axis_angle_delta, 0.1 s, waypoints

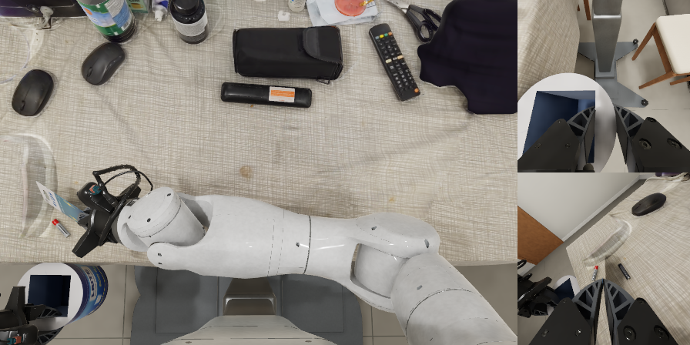R 200 293 77, 12 74 -66, 78 -49 -40, 1. L 0 379 -25, -1 -43 -91, -100 1 0, 27. Camera 153 0 849, 16 -2 -99, 0 -100 2

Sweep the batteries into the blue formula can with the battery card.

right position: -0.1 0.0 -0.5; rotation: -0.27 -0.30 0.92 0.2; gripper: 0.0
left position: 0.0 0.0 0.0; rotation: 0.01 -0.55 -0.84 0.8; gripper: 0.0
